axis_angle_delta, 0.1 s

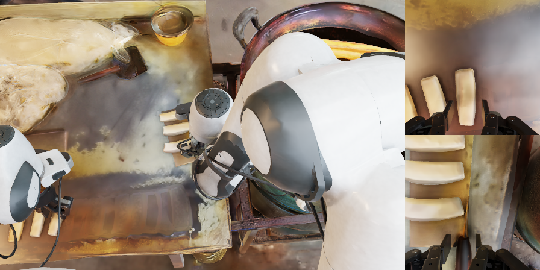R 440 -19 23, 16 6 -99, 32 -95 -1, 38. L 239 356 31, -12 0 -99, -7 -100 0, 44. Camera -3 -42 970, 47 3 -88, 6 -100 0

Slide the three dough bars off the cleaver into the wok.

right position: 0.6 0.2 -0.3; rotation: -0.50 -0.86 -0.07 0.2; gripper: 3.8
left position: 0.0 0.0 0.0; gripper: 4.3
